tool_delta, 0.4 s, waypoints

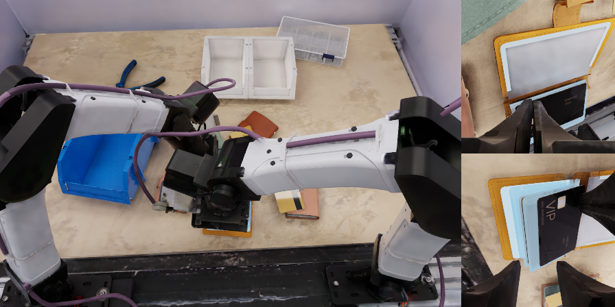R 11 649 262, -10 97 21, 7 -20 98, 37. L -32 677 330, 40 91 -6, 92 -40 2, 0. Camera 702, 0 85 53, 100 0 0

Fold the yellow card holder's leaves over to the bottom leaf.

R504501503500501500500 L500500500500500500500
